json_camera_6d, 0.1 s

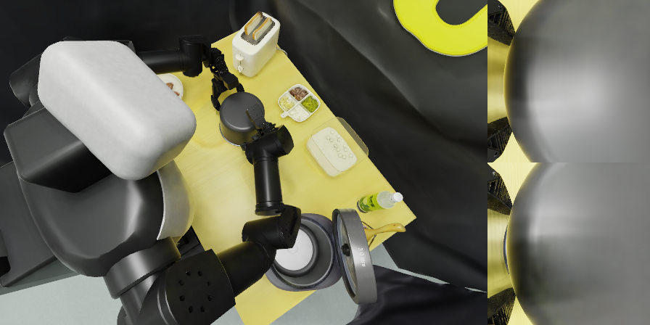R 43 -103 1032, -23 -9 97, 85 -51 15, 92. L -52 -248 1075, 23 61 76, -85 51 -15, 92. Camera 979, 0 -28 -96
{"right": {"position": [0.043, -0.103, 1.032], "rotation": [-0.477, -0.857, -0.196, 0.849, -0.507, 0.150], "gripper": 0.092}, "left": {"position": [-0.052, -0.248, 1.075], "rotation": [0.476, 0.609, -0.634, -0.848, 0.510, -0.148], "gripper": 0.092}}

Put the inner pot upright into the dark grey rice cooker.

{"right": {"position": [0.036, -0.112, 1.034], "rotation": [-0.480, -0.853, -0.205, 0.845, -0.512, 0.153], "gripper": 0.085}, "left": {"position": [-0.047, -0.239, 1.073], "rotation": [0.484, 0.604, -0.633, -0.844, 0.513, -0.155], "gripper": 0.085}}
